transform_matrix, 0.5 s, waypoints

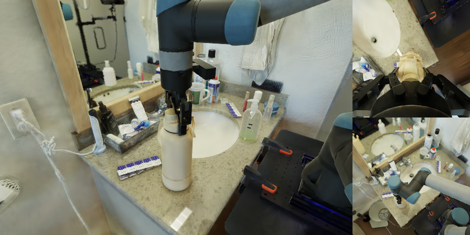R 389 238 220, -1 -1 -100, -84 54 0, 68. Camera 121 582 499, 53 -67 -51, -79 -62 0
matrix: -0.543 -0.840 -0.008 0.389 -0.840 0.543 -0.007 0.238 0.010 0.003 -1.000 0.220; gripper: 0.068

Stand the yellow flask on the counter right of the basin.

matrix: -0.543 -0.840 -0.006 0.393 -0.840 0.543 -0.006 0.203 0.009 0.002 -1.000 0.261; gripper: 0.028
